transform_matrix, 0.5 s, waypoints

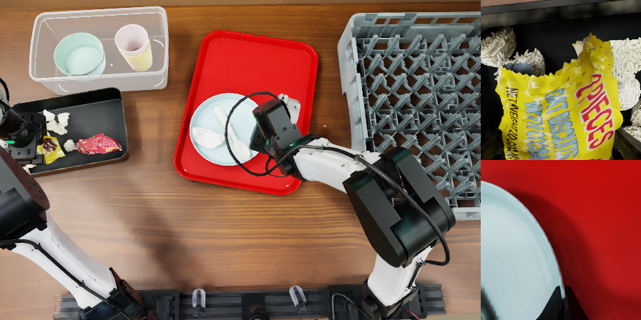R 381 -45 23, 53 16 -83, -21 -92 -32, 3. L 349 470 46, 2 0 -100, 100 7 2, 65. Camera 17 27 914, 32 -1 -95, -3 -100 0
right matrix: 0.819 -0.208 0.535 0.381 -0.343 -0.925 0.164 -0.045 0.460 -0.318 -0.829 0.023; gripper: 0.003
left matrix: -0.070 0.997 0.021 0.349 0.998 0.070 0.000 0.470 -0.001 0.021 -1.000 0.046; gripper: 0.065

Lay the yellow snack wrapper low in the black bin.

right matrix: 0.820 -0.209 0.532 0.381 -0.342 -0.925 0.163 -0.044 0.458 -0.316 -0.831 0.023; gripper: 0.000
left matrix: -0.055 0.998 -0.008 0.347 0.998 0.055 -0.013 0.467 -0.013 -0.009 -1.000 0.030; gripper: 0.064
